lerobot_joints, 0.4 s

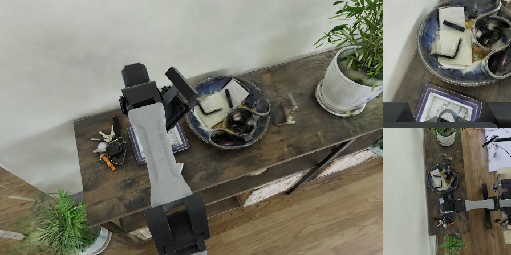R joints -1 144 147 -71 31 66, 546 -59 105, 31 -52 -79, -93 -34 -14, 28. Camera 152 3 757, 47 -16 -87, -32 -95 0
{"j1.pos": -0.5, "j2.pos": 143.8, "j3.pos": 146.8, "j4.pos": -71.3, "j5.pos": 31.3, "j6.pos": 66.0, "grip.pos": 38}

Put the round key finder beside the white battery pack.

{"j1.pos": -0.2, "j2.pos": 134.6, "j3.pos": 134.7, "j4.pos": -63.8, "j5.pos": 30.3, "j6.pos": 64.5, "grip.pos": 0}
